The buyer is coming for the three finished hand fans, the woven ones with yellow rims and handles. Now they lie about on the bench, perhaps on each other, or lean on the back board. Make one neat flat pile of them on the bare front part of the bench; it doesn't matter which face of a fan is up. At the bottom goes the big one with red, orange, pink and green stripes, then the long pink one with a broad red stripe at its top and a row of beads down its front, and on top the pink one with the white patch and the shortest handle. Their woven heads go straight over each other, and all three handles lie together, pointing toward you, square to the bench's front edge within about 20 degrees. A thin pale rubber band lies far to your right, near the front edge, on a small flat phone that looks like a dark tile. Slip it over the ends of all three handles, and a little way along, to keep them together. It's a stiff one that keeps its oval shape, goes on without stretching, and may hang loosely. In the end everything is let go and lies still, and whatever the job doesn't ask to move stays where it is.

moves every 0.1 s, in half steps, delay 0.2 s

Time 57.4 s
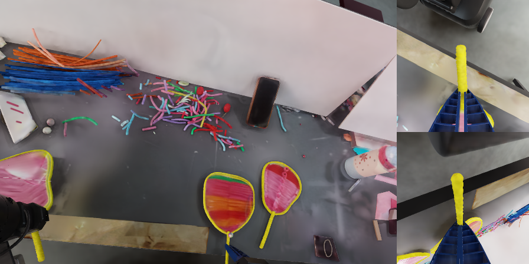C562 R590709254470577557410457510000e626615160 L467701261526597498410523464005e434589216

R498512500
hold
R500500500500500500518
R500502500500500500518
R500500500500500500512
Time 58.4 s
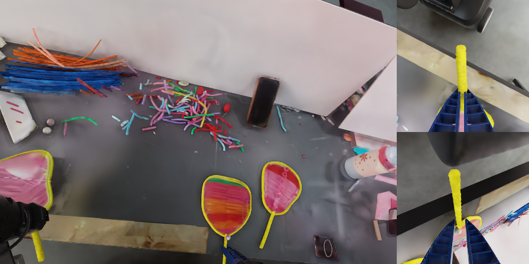C562 R590711252469575558411456509017e628615160 L467701261526597498410523464005e434589216

R535464485488502497500
R546472504475506492500
R557476532473508490507e473530512
R560482543471508488507
R543488539483506491500
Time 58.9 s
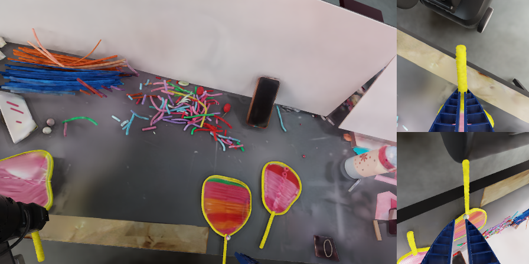C562 R598705249473584548410461517018e630611158 L467701261526597498410523464005e434589216

R542488545485506491500
R551496538471508490500
R540490543483504491500
R538492545483504493500e551542582
R549502538471508494500e573542613
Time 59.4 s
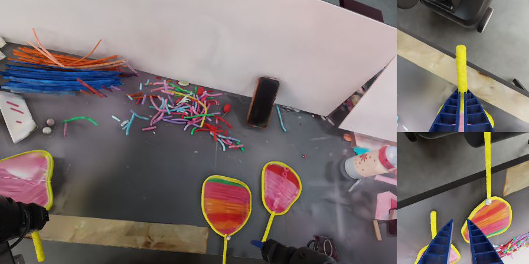C562 R611703257483594528408474530023e631625171 L467701261526597498410523464005e434589216

R546498542483502493500
R541500539484502495500
R540506529476506496500e605478610
R547504536479502492500e607460614
R534502521489496493500
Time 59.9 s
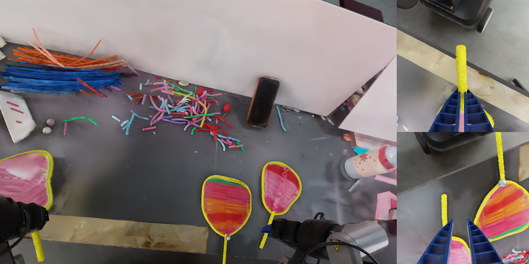C562 R620703264486599508410483540023e644631192 L467701261526597498410523464005e434589216

R523502516490500497500
R519504511488502499500e530480552
R523504516490502495500e530476552
R521504510490502495500
R515502509492500499500
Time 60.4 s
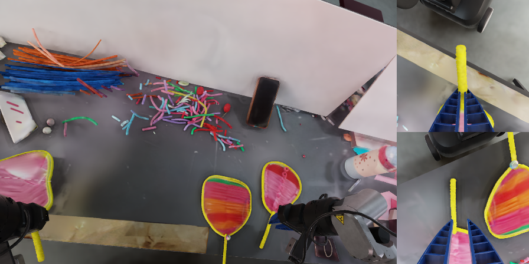C562 R627704269489599496410491543023e659625210 L467701261526597498410523464005e434589216

R513502507494500498500e521478530
R512504505494502498500e525472532
R515502507494500496500
R513502507
R508502505496500498500e516476527
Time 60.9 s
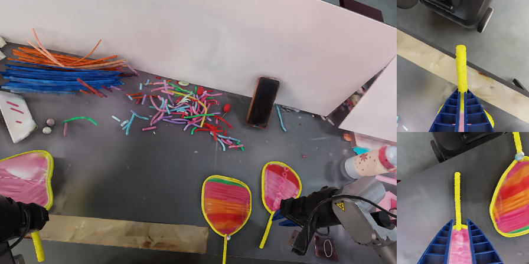C562 R630704271490599490411495545023e664621219 L467701261526597498410523464005e434589216

R504502500e516478521
R510502499
R502502498
hold
hold
